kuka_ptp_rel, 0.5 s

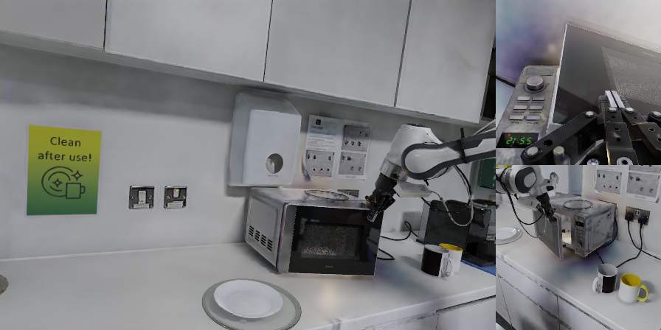R joints 10 -13 -2 -126 -5 132 13, 561 66 233, 33 -2 -94, 5 100 0, 0. Camera -121 975 474, 86 -50 -10, -49 -87 11

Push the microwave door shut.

PTP_REL {A1 -1.24, A2 9.20, A3 -1.38, A4 10.44, A5 1.59, A6 -1.10, A7 -2.84}
